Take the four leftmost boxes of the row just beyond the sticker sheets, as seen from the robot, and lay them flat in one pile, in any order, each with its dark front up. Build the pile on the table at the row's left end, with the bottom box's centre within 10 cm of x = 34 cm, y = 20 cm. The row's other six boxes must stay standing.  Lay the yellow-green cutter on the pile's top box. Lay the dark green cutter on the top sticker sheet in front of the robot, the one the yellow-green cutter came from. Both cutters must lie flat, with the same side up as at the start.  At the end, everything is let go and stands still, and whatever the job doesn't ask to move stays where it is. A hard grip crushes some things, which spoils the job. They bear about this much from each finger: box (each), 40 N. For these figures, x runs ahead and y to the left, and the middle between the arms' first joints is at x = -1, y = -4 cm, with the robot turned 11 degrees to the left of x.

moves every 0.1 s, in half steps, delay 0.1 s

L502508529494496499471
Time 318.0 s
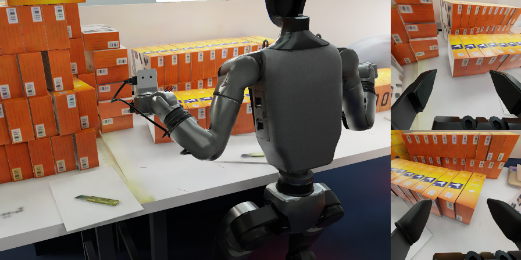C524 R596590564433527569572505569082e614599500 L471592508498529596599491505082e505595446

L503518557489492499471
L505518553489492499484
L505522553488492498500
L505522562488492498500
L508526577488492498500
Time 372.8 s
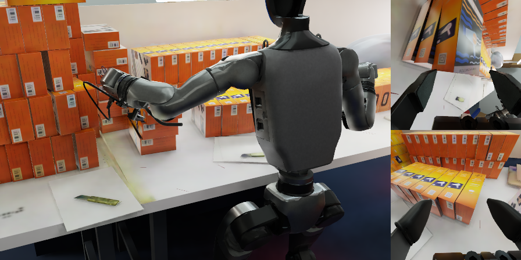C524 R596590564433528569572505569082e614599500 L467596513528550582546418535081e484573451

L527506492507504513472
L553512483515508527472
L574500495525512534484
L575488514526510539500
L561494513518506533500
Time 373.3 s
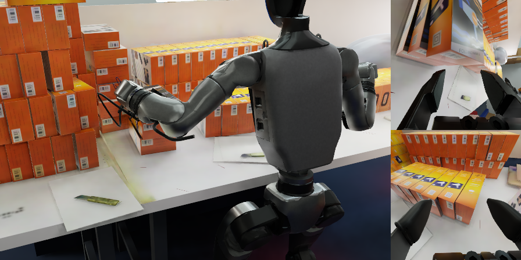C524 R596590564433528569572505569082e614599500 L477599511525547584556422527054e490579445

L564500517511504529500
L567504523507500529500
L575506525508500527500
L579506534506500526500
L574508540502500526500
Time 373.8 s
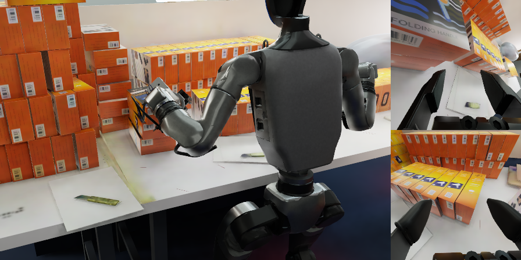C524 R596590564433528569572505569082e614599500 L493600516515544589574435519053e501590443

L575508546502498526500
L569506554500498525500
L562506561497498526500e505530557
L557508566495500527500e501526569
L549512568494500524500
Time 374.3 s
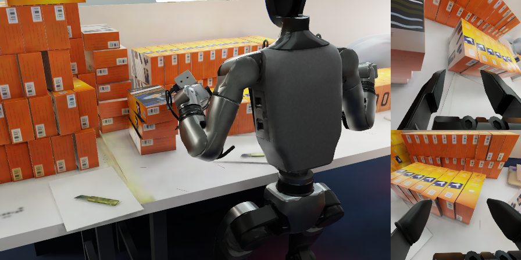C524 R596590564433528569572505569082e614599500 L505600530502545589585452522053e505598454

L543512571493500526500
L536514572492500527500
L532516570490500526500
L525516562489500524500
L521514553490500522500
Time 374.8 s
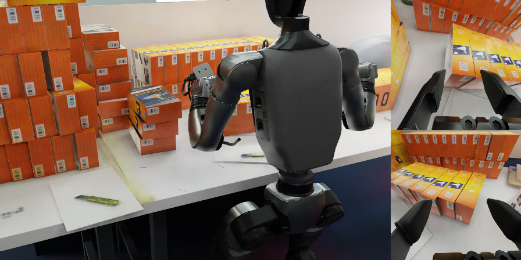C524 R596590564433528569572505569082e614599500 L510600546491547588592471525053e505601471

L518512542492502518500
L518508526495502513500
L515506522496502511500
L515502522496502511500
L514500524496502511500
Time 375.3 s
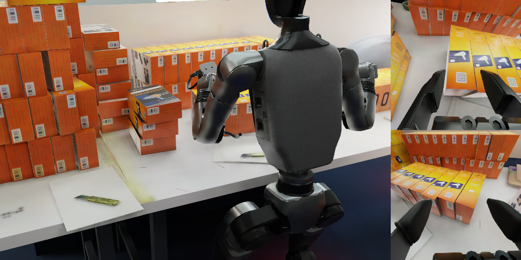C524 R596590564433528569572505569082e614599500 L511602553485550585594482528053e506599480

L514502519496502511500
L514502519497502510500
L514500519497504510500
L514498519499504511500
L515498515500504509500
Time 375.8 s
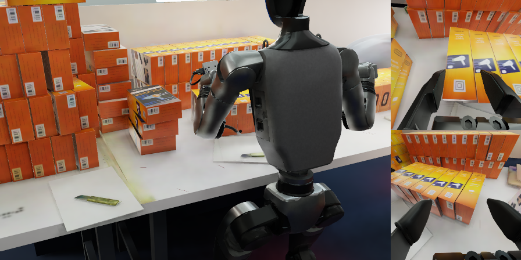C524 R596590564433528569572505569082e614599500 L511603557481552583595489529053e507598484

L514496508500504504500
L515494506
L515492506
L513492505
L513492505
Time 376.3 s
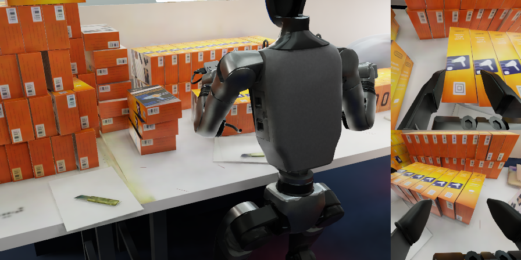C524 R596590564433528569572505569082e614599500 L511603557480552583595491529053e507598485

L512494502
L508496502
L506498501
hold
hold
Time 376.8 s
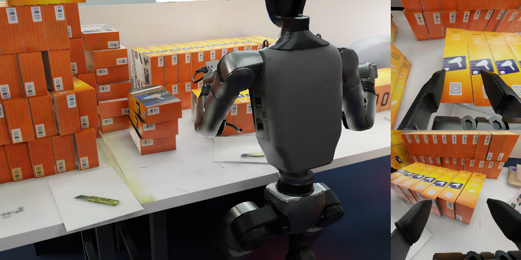C524 R596590564433528569572505569082e614599500 L513603558481552583596491527053e508598485

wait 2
L499516502502498501500
L501534503
L498542499
L494538494
L481524489498498504500
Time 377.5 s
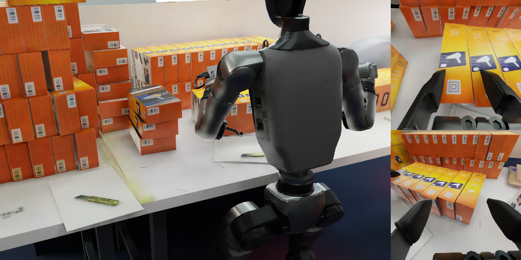C524 R596590564433528569572505569082e614599500 L514607558481549585596490527053e507599483

L469522485495498504500
L472520485493498505500
L474520486490496510500
L474522486489498517500
L472522485488498518500
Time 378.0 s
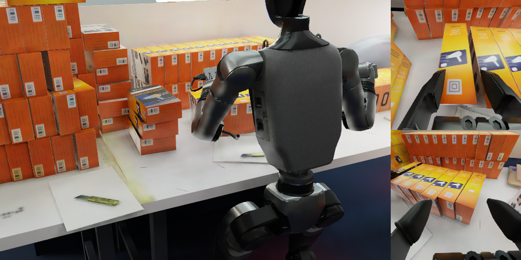C524 R596590564433528569572505569082e614599500 L509607557478549585596495528053e505598482

L481520489486498526500
L490518492483500532500
L489506494483498534500
L489492496486498533500
L490492497490498522500
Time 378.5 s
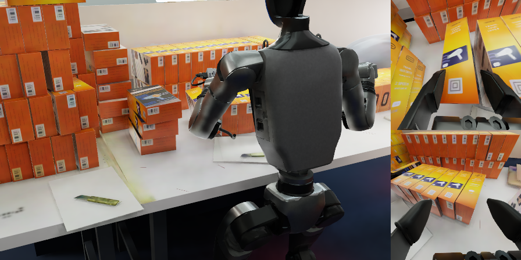C524 R596590564433528569572505569082e614599500 L507608556468550581595518527053e504597484

L493498496494498511500
L495502497
L495502497
L495502497
L495502497
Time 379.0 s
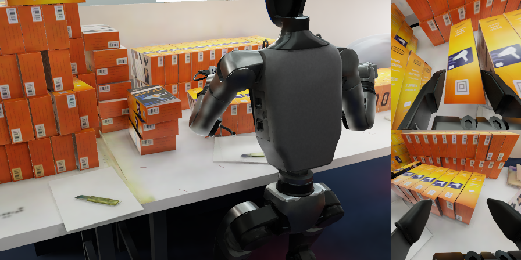C524 R596590564433528569572505569082e614599500 L506607556465550579594523527053e504596485

L494502499
L496502500
L496502498
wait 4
L491504495495498488515
L484508491491498475515
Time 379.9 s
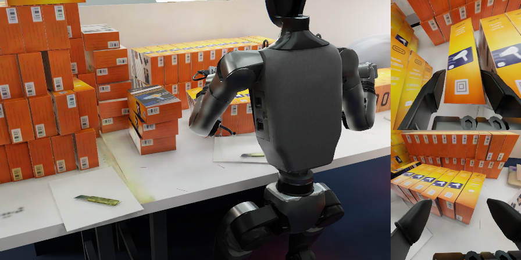C524 R596590564433528569572505569082e614599500 L505607556464550579593522528060e504596485

L487514491487498465508
L494520490487500461500
L502524492487500461500
L508522493489502462500
L509516496492502473500
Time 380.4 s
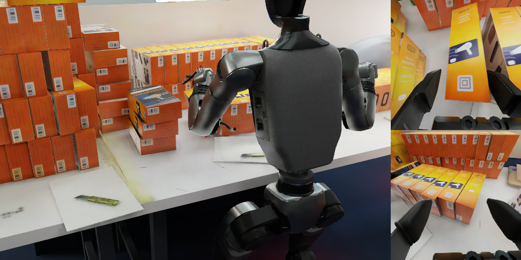C524 R596590564433528569572505569082e614599500 L503611554478565573596500529067e504596485

L508514498493504476500
L511516497493504476500
L511516497491504475500
L508512498490504472500
L510514499489506466500
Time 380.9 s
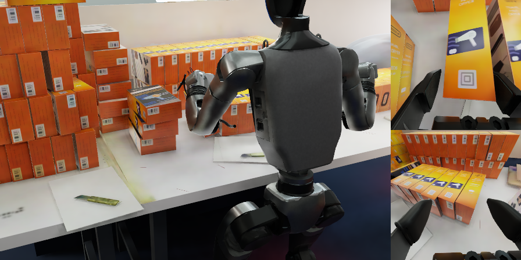C524 R596590564433528569572505569082e614599500 L504615553491573568594484529067e503596485

L507508499493506476500
L506502501498504487500
L505498503
L505496503
L505496503
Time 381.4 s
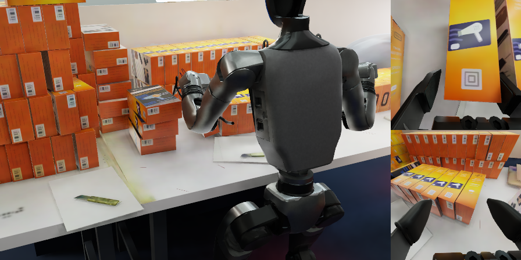C524 R596590564433528569572505569082e614599500 L504616552499575566593476529067e502595486

L505494503
L505494503
L504496502
hold
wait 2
L505498503500500500460
